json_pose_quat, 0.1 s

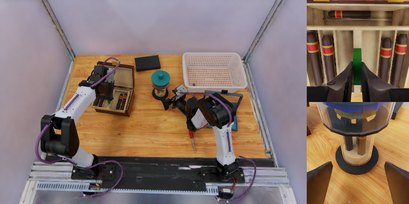R 417 -54 57, 77 64 -3, 64 -77 0, 84. L 360 251 123, 53 -8 -85, -15 -99 1, 12. Camera -167 0 976, 50 3 -86, 2 -100 -2
{"right": {"position": [0.417, -0.054, 0.057], "rotation": [0.239, -0.674, -0.243, -0.656], "gripper": 0.084}, "left": {"position": [0.360, 0.251, 0.123], "rotation": [0.023, 0.958, -0.069, 0.277], "gripper": 0.012}}

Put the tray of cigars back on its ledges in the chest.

{"right": {"gripper": 0.085}, "left": {"position": [0.371, 0.250, 0.137], "rotation": [0.022, 0.951, -0.070, 0.302], "gripper": 0.000}}
